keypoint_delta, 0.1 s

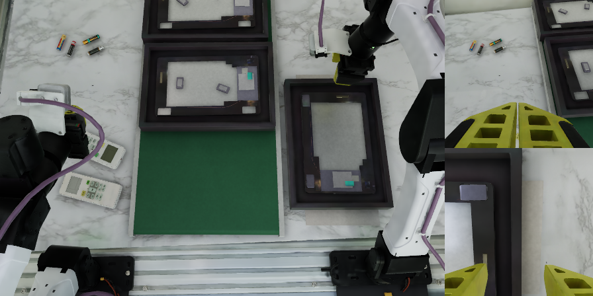R 234 771 425, -26 97 -1, 0 1 100, 43. L -287 643 277, 5 51 86, 100 4 -8, 0. Camera 856, -2 95 30, 100 3 0

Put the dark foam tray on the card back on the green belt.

R498515504500501496501501505 L500500500
